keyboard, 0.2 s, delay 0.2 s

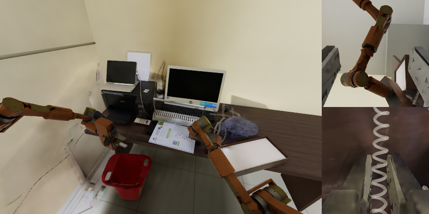R 313 654 582, 59 70 40, 77 -33 -54, 7. L -169 501 437, 86 -4 -51, 3 100 -3, 39. Base. Camera 684, 0 57 82, 100 -1 0

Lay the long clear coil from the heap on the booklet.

R> a1 s1 x7
